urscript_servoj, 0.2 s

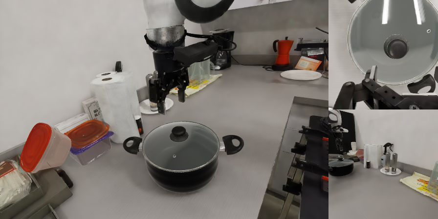R joints 15 11 11 -118 -4 129 32, 523 254 228, 0 0 -100, 3 100 0, 84. Camera 251 594 445, 60 -66 -45, -77 -62 -12
servoj([0.2630, 0.1963, 0.1974, -2.0555, -0.0761, 2.2470, 0.5586])
rq_move(0)

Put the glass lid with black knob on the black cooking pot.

servoj([0.2614, 0.1675, 0.2002, -2.0600, -0.0641, 2.2023, 0.5501])
